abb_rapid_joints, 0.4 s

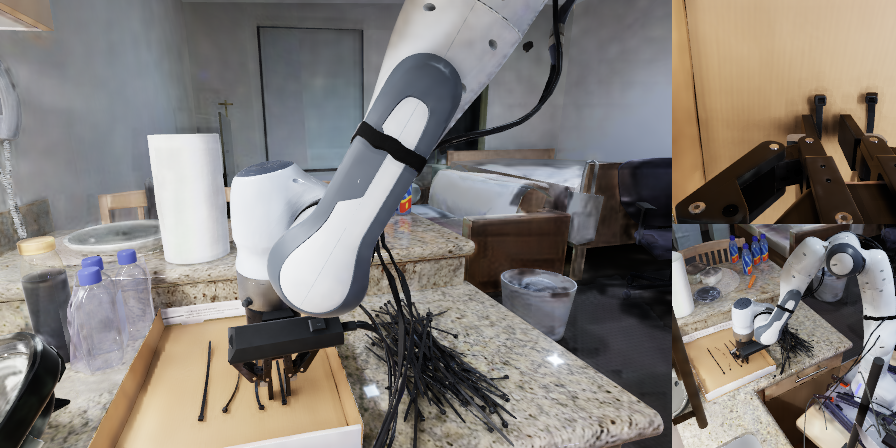R joints 17 20 15 -129 -25 153 64, 483 295 19, 15 -3 -99, 19 98 0, 20. Camera 9 422 394, 87 -43 -24, -45 -90 -2
MoveAbsJ [17.1,19.9,14.8,-128.8,-24.8,153.0,64.1], vmax, fine, tool0;
g_MoveTo 20.4;

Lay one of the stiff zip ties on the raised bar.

MoveAbsJ [15.2,15.6,17.1,-129.2,-21.4,149.6,61.3], vmax, fine, tool0;
g_MoveTo 20.1;
